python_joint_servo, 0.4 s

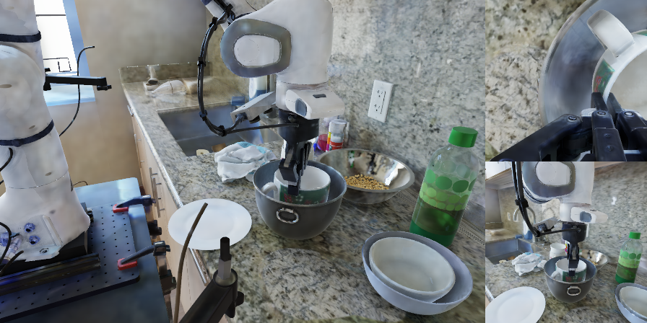R joints 2 8 -27 -134 5 142 20, 469 -218 299, 0 -1 -100, 76 65 -1, 5. Camera 160 -680 631, 35 82 -45, 92 -39 0
arm.servo_j([0.042, 0.147, -0.473, -2.333, 0.086, 2.474, 0.353])
arm.gripper.move(0.005)

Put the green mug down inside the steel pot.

arm.servo_j([0.026, 0.209, -0.458, -2.323, 0.148, 2.511, 0.294])
arm.gripper.move(0.000)
